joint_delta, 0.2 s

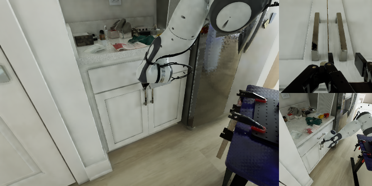R joints 23 74 -26 -85 65 179 -18, 738 -92 -270, 45 -24 -86, 46 89 0, 40. Camera 236 605 194, 55 -66 -51, -79 -61 -6

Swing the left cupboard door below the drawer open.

R492583470597472454557499
